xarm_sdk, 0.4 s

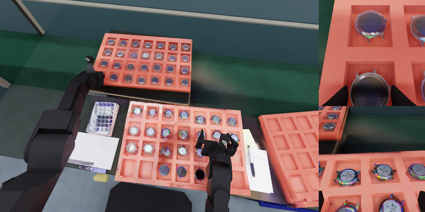R 446 -242 157, 93 -3 -36, -2 -100 2, 99. L 696 351 94, 72 5 -70, 6 -100 -1, 45. Camera 238 -44 795, 42 6 -90, 15 -99 0
right.set_servo_cartesian([446.0, -241.7, 156.9, 177.2, -68.6, 1.2])
right.set_gripper_position(843)
left.set_servo_cartesian([696.1, 350.7, 94.0, -179.5, -45.9, 2.9])
left.set_gripper_position(381)

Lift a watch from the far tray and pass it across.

left.set_servo_cartesian([698.2, 350.5, 91.2, -179.6, -45.4, 3.0])
left.set_gripper_position(385)
